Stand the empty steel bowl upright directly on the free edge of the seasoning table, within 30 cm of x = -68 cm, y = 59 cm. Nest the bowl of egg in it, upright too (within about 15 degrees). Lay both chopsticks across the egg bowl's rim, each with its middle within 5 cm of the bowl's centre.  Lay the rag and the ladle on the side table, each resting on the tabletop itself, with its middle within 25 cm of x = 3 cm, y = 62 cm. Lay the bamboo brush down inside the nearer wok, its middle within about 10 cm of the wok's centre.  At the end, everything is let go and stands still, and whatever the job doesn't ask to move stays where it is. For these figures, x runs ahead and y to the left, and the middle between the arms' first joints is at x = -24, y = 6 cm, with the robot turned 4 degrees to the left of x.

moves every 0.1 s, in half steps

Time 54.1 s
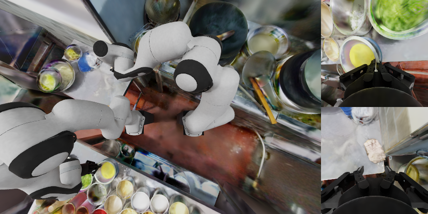C582 R409677351481594528552485584070e525579296 L367700158529594481422535552004e405563237

R585470484497502500500 L506534492493502492496
R585474484499502502500 L506520492496502495496
R586478485499502502500 L506512492
R586480485500504500500 L506506492
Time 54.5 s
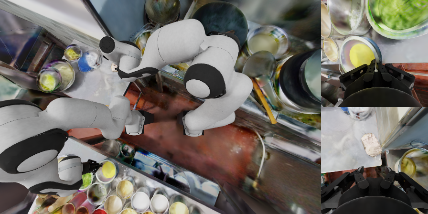C582 R420673349482595526554487583070e532572289 L368703158531593480423537551004e399564239

R588484486 L506506492499502502526
R586484485500502500500 L505506494499502502526
R586488485500502500500 L504506495498502499526
R588490486 L504506501498502499514
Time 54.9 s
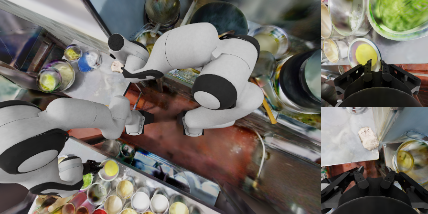C582 R432671348483596524556490582070e537566280 L368703157530593479423537552029e399564238

R587490488503504500500 L503506502
R587492488 L503506502
R594492488504504498500 L496482509
R600490488504504498500 L486458515
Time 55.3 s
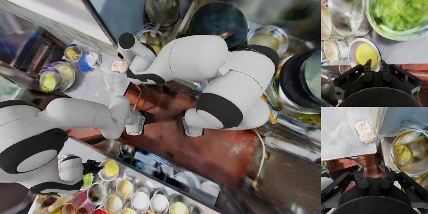C582 R444671346483596521558493581070e539562268 L368703157531593478424538552030e399564238

R604490488504504498500 L479434522
R585490494507504498500 L476432525
R586488495508504496500 L472430547505500506500
R586490492507504498500 L475436566508506509500
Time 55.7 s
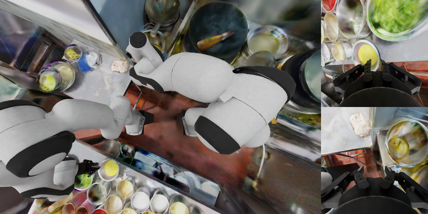C582 R458670345485597521561492579070e539561254 L365696159533591475426541554030e408562237

R592492487503502500500 L476438585510510510500
R577492488 L478450579510508513500
R581492486502502497500 L481464591509512514500
R582492482501502496500 L488474596509514514500
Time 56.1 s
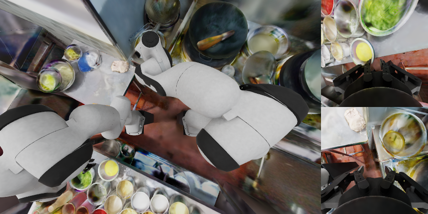C582 R470669345485597521563493578070e541561245 L360690169529593477430537560030e423561233

R591494479498502496500 L492482607509518512500
R574494481 L497484590507514510500
R579494482500502497500 L498482589506514509500
R580494480500502497500 L498478589506516509500
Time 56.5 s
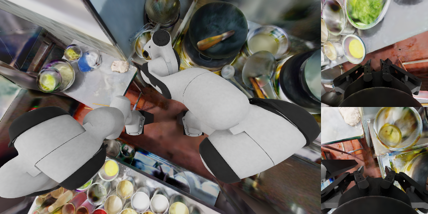C582 R482669343487597519565494576070e543561237 L358690182524594478435533569030e433562231

R590494478498502499500 L496478595506518509500
R574496481 L498478579504514511500
R577494481498502499500 L497478583504516511500
R580496478498502499500 L498476586506516509500
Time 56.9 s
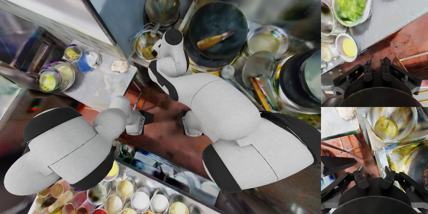C582 R494668342488598518567495574070e546562231 L355689194520596479441529576030e440563230

R587496478497502498500 L495476596506520509500
R573496480 L497478580504516508500
R576496479498502499500 L495478586507518508500
R580494480498502499500 L494478591507518508500
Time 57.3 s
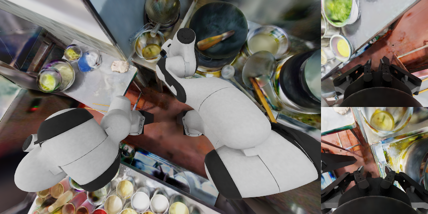C582 R506668340488598516569496573070e548564225 L354688205515596479449526582030e445565229

R590496480497502498500 L493476602510520507500
R576496485 L495478589508516506500
R584496486501502496500 L496478595511516506500
R591496486499502494500 L495478599511516506500
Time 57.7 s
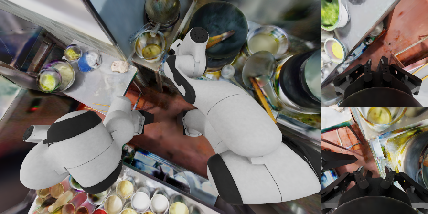C582 R516667338486598514570499571070e551565221 L351687216511597479458523588030e447566228

R604498486499502492500 L494476608512518507500
R591498489499502492500 L498478592511516506500
R594498488500502493500 L499478594512516504500
R596500485500502493500 L499478597512516504500
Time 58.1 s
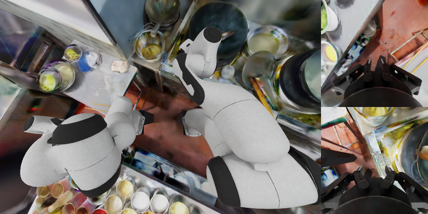C582 R528666337486598513572501569070e551567217 L349686228508598482466520592030e448567226

R608502484499502492500 L498478606513520502500
R592502484499502492500 L500478590510518503500
R595502484500502493500 L503480592512518504500
R597504481500502493500 L505480596513520502500
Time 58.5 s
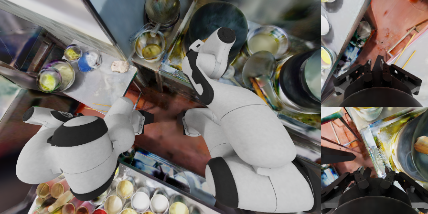C582 R540667335486598513574501567070e551569214 L347685241506598484475517595030e445567224

R606506480500502493500 L505480606515522504500
R590506480500500493500 L504482591513518502500
R593506480500500493500 L507484593515520504500
R595508477500500493500e476510485 L512486597515520504500e497518455
